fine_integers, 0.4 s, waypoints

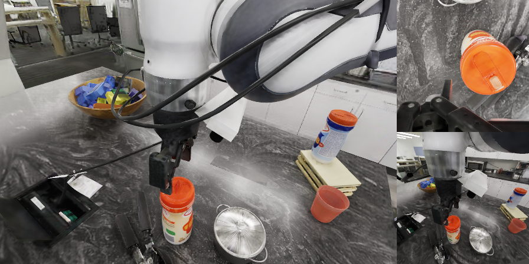R 555 374 212, 0 0 -100, -23 97 0, 88. Camera 383 597 526, 41 -70 -59, -84 -54 6
55528,37368,21229,3665,-31172,40,8800

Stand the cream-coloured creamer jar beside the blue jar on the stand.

55557,37501,13473,3692,-31192,-31,8775
